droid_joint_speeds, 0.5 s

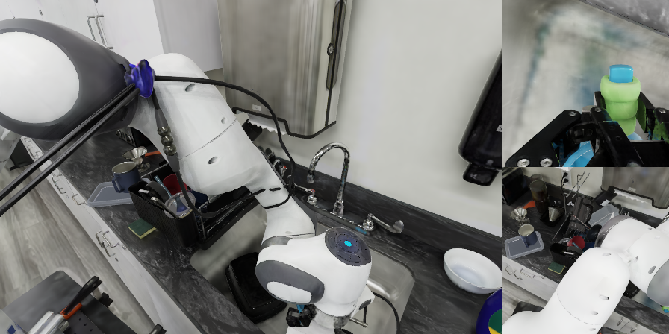R joints -29 44 -20 -114 34 149 -83, 373 -436 -38, 1 6 -100, -14 99 6, 34. Camera 77 -478 605, 73 46 -51, 51 -86 -4

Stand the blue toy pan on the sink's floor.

[-0.06, 0.18, 0.07, 0.12, 0.01, 0.07, -0.01, 1.00]
